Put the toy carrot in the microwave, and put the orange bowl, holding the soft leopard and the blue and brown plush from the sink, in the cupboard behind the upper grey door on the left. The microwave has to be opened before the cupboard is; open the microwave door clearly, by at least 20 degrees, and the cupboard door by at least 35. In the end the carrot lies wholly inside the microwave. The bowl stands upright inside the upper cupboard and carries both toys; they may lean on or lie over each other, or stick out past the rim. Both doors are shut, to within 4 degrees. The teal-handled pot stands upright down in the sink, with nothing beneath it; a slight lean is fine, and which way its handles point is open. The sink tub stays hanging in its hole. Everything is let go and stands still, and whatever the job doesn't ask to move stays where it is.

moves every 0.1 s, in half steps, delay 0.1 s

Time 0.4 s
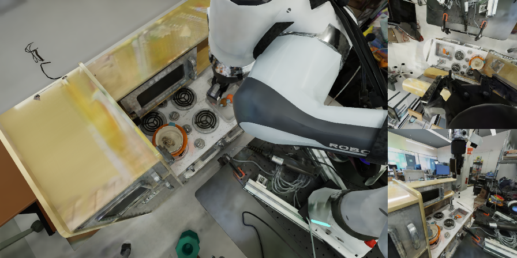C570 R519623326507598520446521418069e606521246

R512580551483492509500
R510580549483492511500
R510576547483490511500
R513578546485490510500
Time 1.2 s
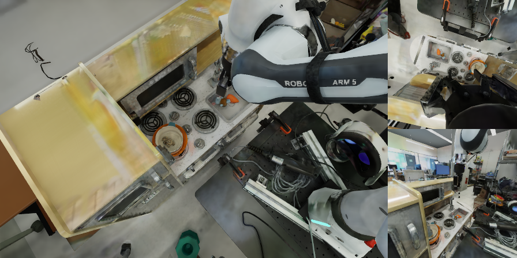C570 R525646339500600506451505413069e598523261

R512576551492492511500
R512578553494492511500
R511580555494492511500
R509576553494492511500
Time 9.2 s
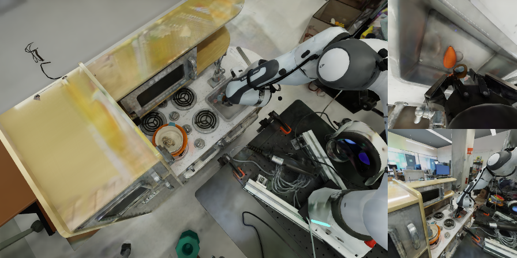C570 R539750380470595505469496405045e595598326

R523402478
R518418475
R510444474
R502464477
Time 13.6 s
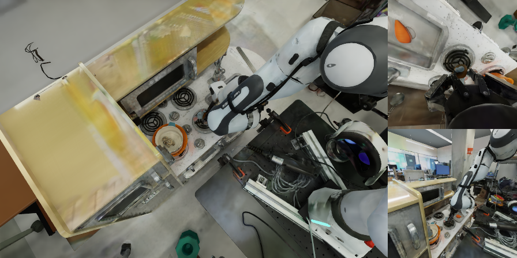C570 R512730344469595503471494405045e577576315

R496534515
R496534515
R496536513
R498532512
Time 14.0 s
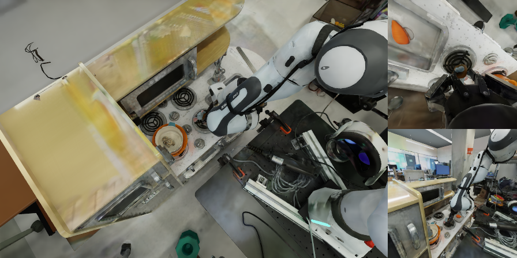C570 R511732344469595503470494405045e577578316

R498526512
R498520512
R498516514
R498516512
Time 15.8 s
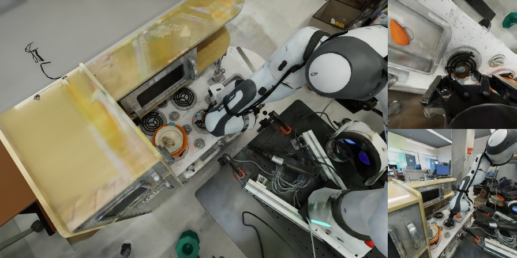C570 R511736347469595505469495405069e575582316

R499496496
R499496496
R499496496
R499498496
R499498496
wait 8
R510472498
R518448497
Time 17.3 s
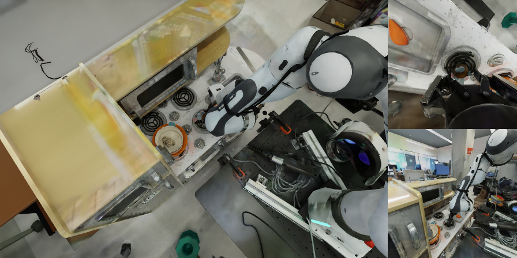C570 R511735346469595504469494405069e576580316

R526414496498502500500
R531390493496504501500
R531370491488510504500
R530356487483516505500
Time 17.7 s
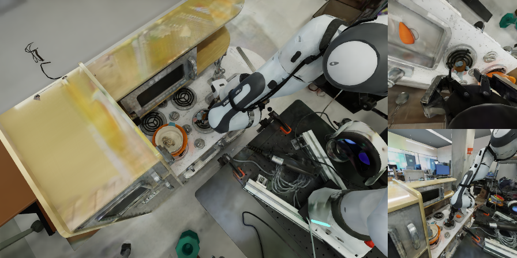C570 R513725346468595504468493405069e579572314

R526348486483518505500
R524346486485520504500
R520346487488520502489
R516348485490520500489
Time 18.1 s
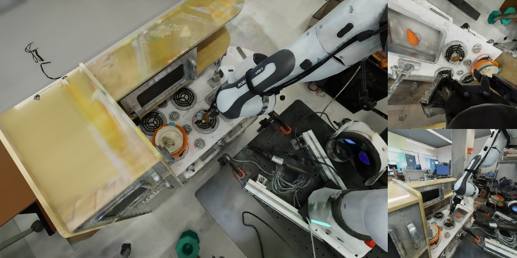C570 R516701346465594498461483410067e590553307

R512350488493520497491
R509348492497520494500
R504346497503522493500
R500344500507524491500
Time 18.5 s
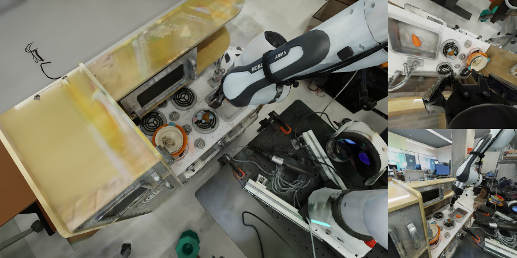C570 R517683345466594497454481413058e595540295

R493346505513528490500
R483348511519530491500
R475366520525532492500
R470384529529534493500
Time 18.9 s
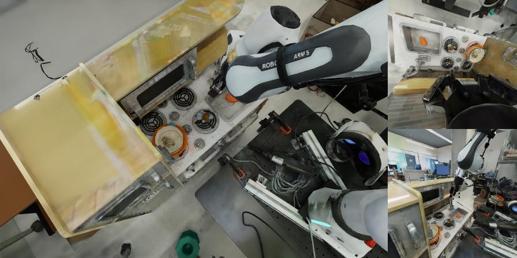C570 R515659346471595508441489420058e595528276

R469420533526530498500
R469450533521524503500
R469472533517518507500
R469482533513514508500
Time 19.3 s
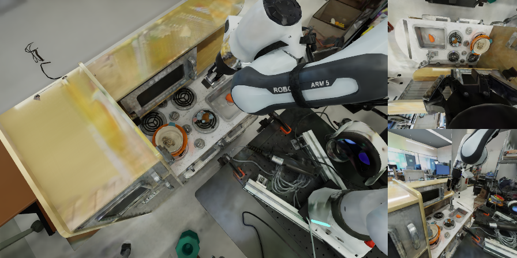C570 R512649349475594522431499428058e596525267

R467486532512512510500
R468490525509508509500
R464492526509506509500
R462494528510506511500
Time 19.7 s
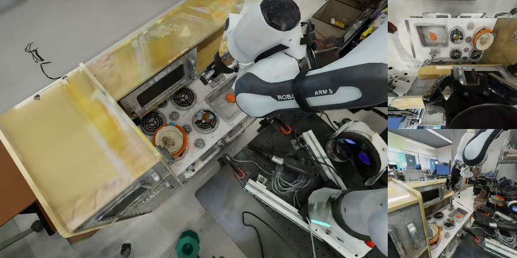C570 R511648350476593526427500431058e595525267

R458494531510506511500
R458498529510506511500
R460500527508502509500
R461500522506500509500
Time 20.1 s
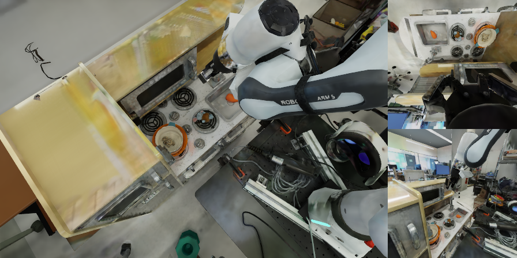C570 R511647352475592530425501434058e595525267

R463500522503500508500
R465500522503500508500
R465500522503500508500
R467500521503498508500
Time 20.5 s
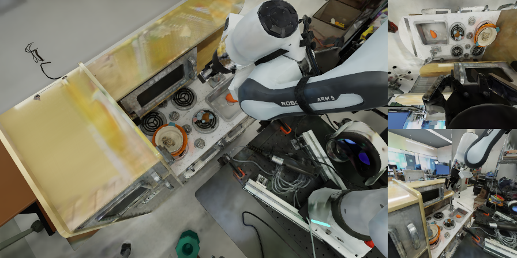C570 R510647352474592531425501434058e595526268

R471502519503498506500
R480502513
R489502508
R496500503
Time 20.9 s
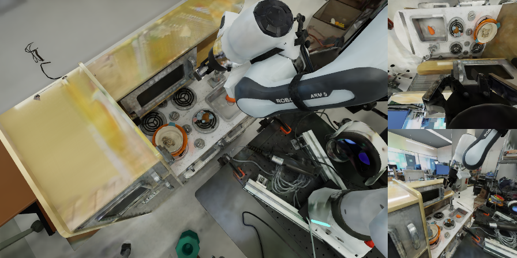C570 R506647354472591531425500434058e594526270

hold
R504496497
R504496497
R504496497
R504496497
R504496497
R504496497
R504496497
R504496497
R504496497
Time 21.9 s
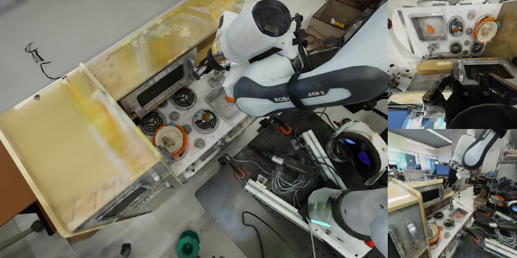C570 R505647355472591532425500434058e593527271

R503498495
R505500495
R505502495
R505502495
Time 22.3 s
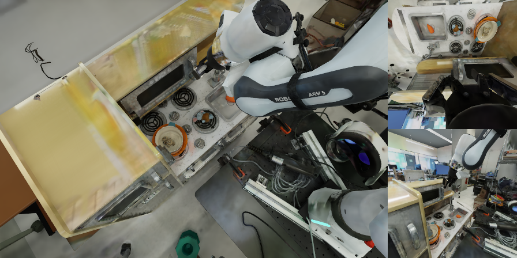C570 R505647355472590532425500434058e593527271

R503502495
R504502497
hold
hold
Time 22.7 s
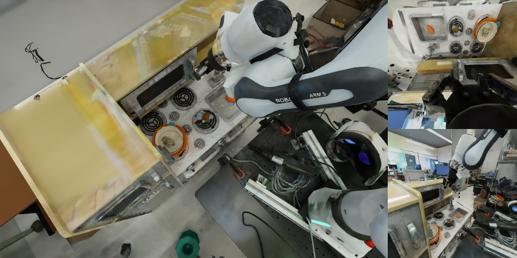C570 R506647355472591532425500434058e593527271

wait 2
R486512516503500504500
R471522533507500505500
R457536549509500509500
R443548560510500511500
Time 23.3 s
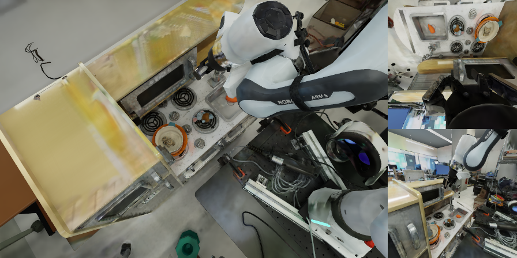C570 R506647356472589535425502434058e592528272

R442552558506500511500
R445550551504500510500
R454544542503498506500
R459540537
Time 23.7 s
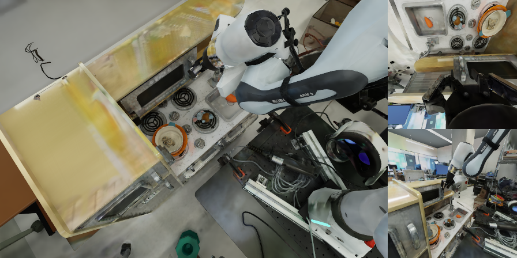C570 R501653362469587537424501435058e587531278

R468530529
R474522524
R479516520
R480512517
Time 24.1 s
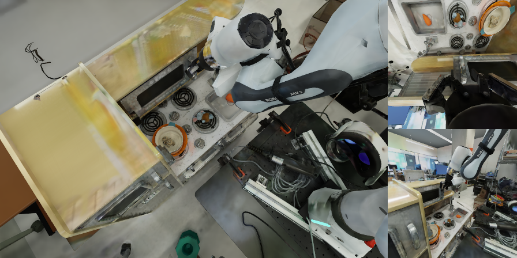C570 R499655363469587537425501434058e585533281

R482512515501498504460
R484512513501498504460
R489510510500500502460
R495506507500500500460
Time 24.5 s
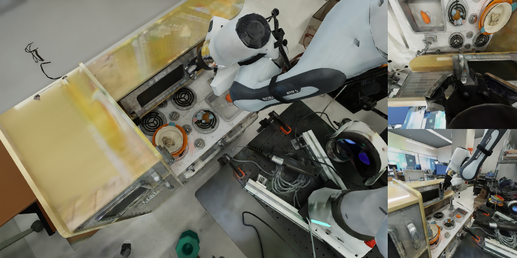C570 R497657365467587537425500434035e583535282

R499502504500500500465
R500498502500500500475
R507496505500502500481
R507496505500502500481
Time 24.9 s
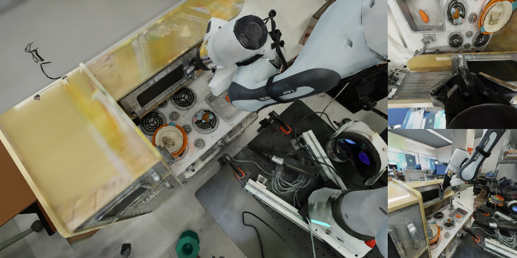C570 R496657365467587537425500433019e582535282

R507496505500502500481
R507496505
R507496505
R507496505
R507496505
R520496487500510498490
R531496469498518498490
R546498444495526497490
R558498420493532495490
R565498400491534495490
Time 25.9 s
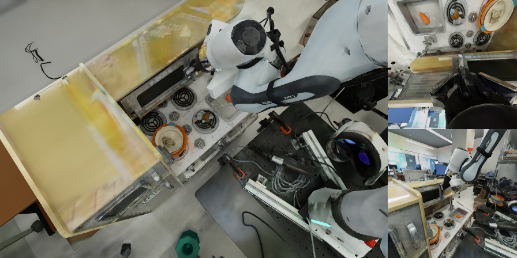C570 R497657363469586540421500439019e581534279

R567498388489536494490
R564498380489536494490
R559498377487536494490
R553498372487536496490
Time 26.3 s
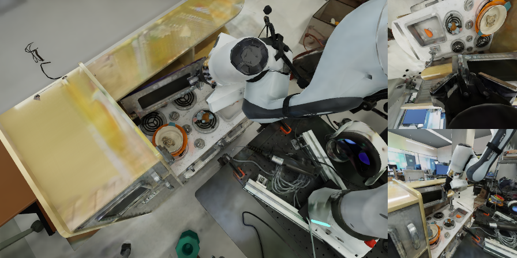C570 R503657353478588543412500453019e581530270

R546496371489534496490
R540496368489534496490
R534496369489532496490
R526496368489530498490
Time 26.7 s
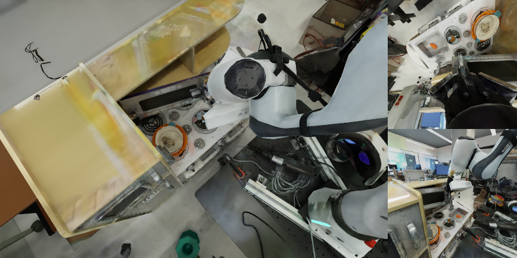C570 R509657338488590542404500473019e587526263

R519496367489530498490
R513496366488530498490
R507496363488530500490
R499496365488530500490
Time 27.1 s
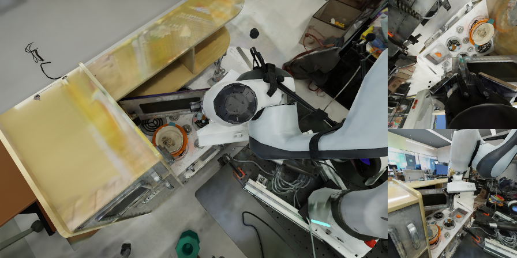C570 R510657326495591541401500488019e591524259

R494496373488528500490
R493496396490520500490
R490496410490516502490
R489496421492512501490
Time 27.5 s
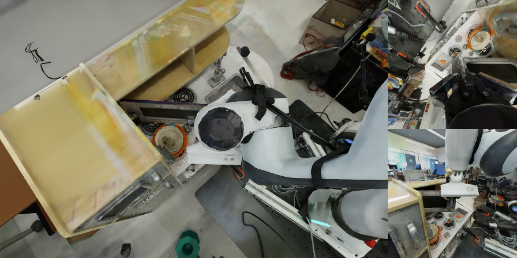C570 R510657313502592539400500503019e593523256

R490496427492512501490
R489496433492510501490
R490496439492508501490
R494496450492504499490
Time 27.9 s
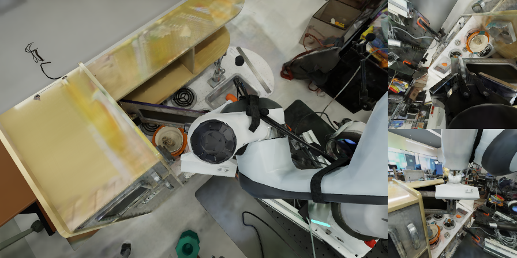C570 R508657306504593537401500511019e593523255

R492496453494504499490
R492496453494504499490
R492496451494504499490
R492496451494504499490
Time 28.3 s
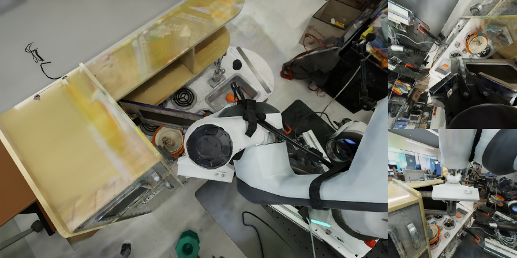C570 R507657303504593536401499514019e592523254

R493496457494502499490
R496496462
R497496468
R497496470
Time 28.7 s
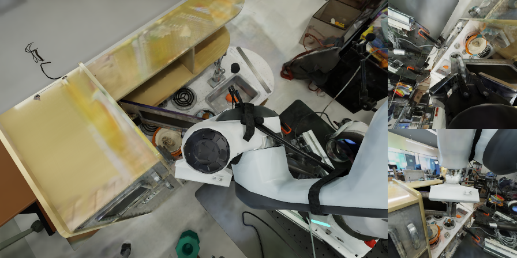C570 R507657302505593536401499516019e592523254

R497496470
R497496470495498497535
R500496474495498497535
R501496484497496496535
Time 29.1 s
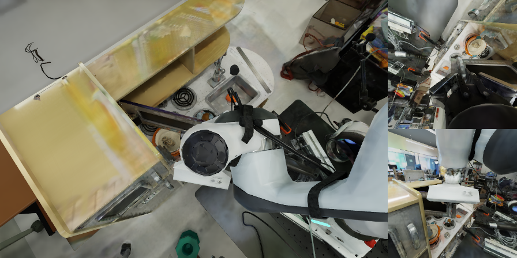C570 R505657298504594534401499515029e592523253

R512498498499500496526
R518498511499502496517
R516498512500502498507
R512498512
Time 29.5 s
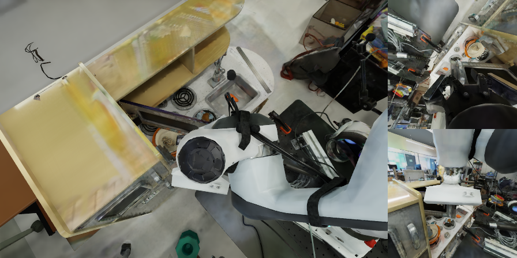C570 R505657297505594534401500514055e592523253

R509498509
R507498505
R506500501
R506500499
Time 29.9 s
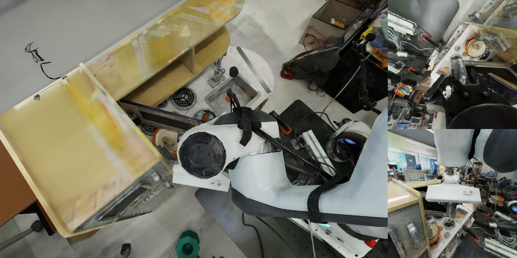C570 R506657298505594534401500515054e592523253

R506502497
R504502497
hold
hold
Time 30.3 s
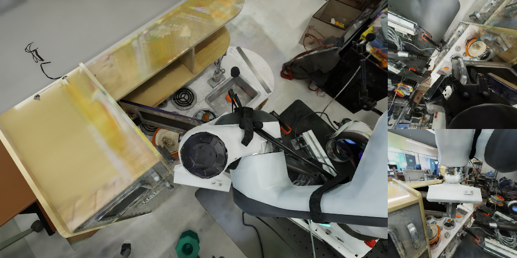C570 R507657298506594534401500515054e593523253

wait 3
R496474490
R495450483
R494418473
R494396462
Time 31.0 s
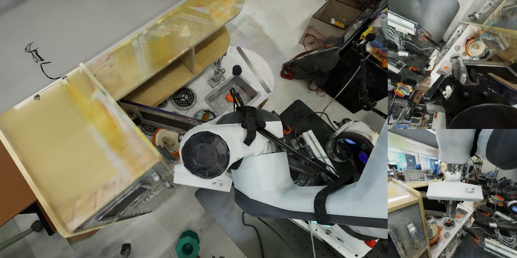C570 R506653297505594534401500515054e597522252

R496380486504492497500
R498374514507484495500
R506400548509482492500
R509430569509484491500
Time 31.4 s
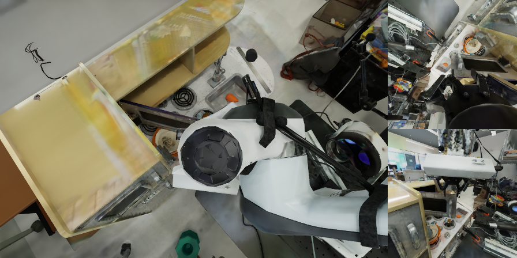C570 R506635297503593537400500508054e607521250

R512456585509486491500
R511484597506486487508
R512500601506484485508
R508510600506484485506
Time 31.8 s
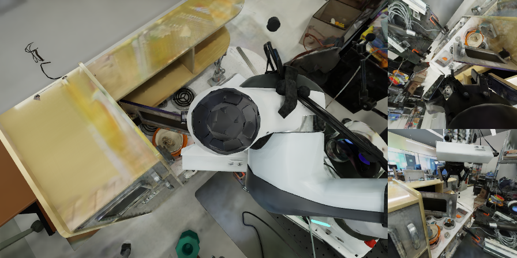C570 R511630309504592538400504501062e611521251

R504526599504482485500
R499540597502482486500
R497548596502482486500
R497556594502480486500
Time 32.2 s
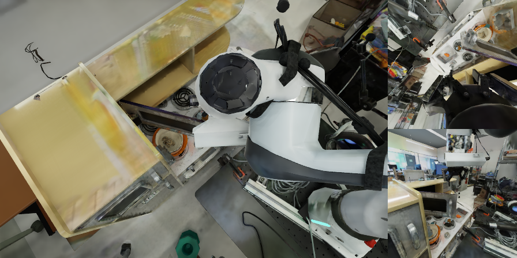C570 R515634322508592538401511493062e607521253

R496560592500480486500
R498562589500480486500
R500566589498480486500
R502570587498480488500
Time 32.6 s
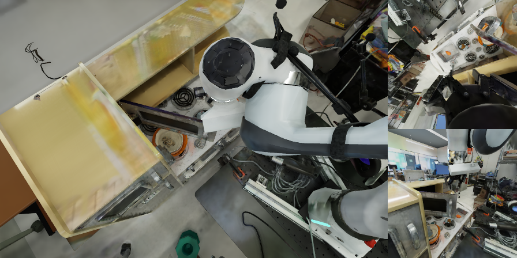C570 R519642332510592537403517483062e600522257

R503572585498480488500
R505576580496480488500
R506580578494480489500
R506580576494480491500
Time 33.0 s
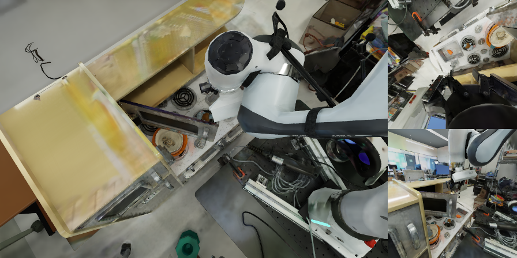C570 R523652342512593535406522473062e593524261

R508584574493480493500
R509586571493480493500
R511586567493482493500
R512590565493480493500
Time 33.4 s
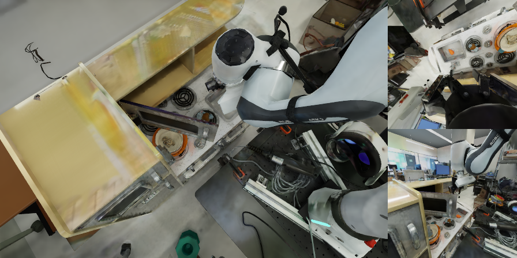C570 R527661350512594533410524464062e586527266

R512592563493480493500
R512592561493480495500
R513594559491480495500
R513598555491480495500
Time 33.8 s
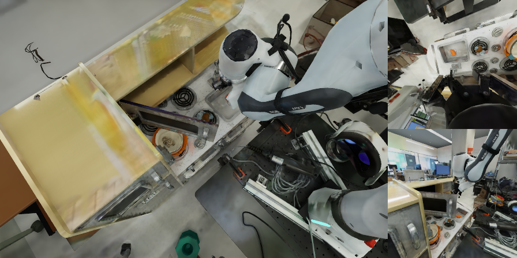C570 R532672357512594530415526455062e580532273

R512598553491480497500
R512600551490478500500
R514602548490478500500
R514602548490480500500
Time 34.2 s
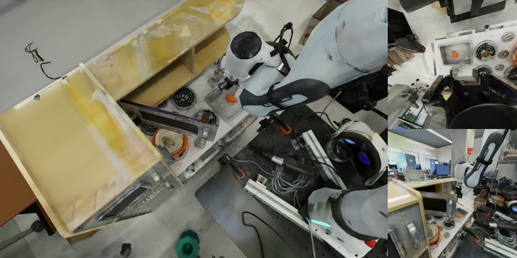C570 R539685364511596526422525443062e576539283

R513604546490480502500
R511606545490480502500
R511606543488480504500
R511610541488480504500
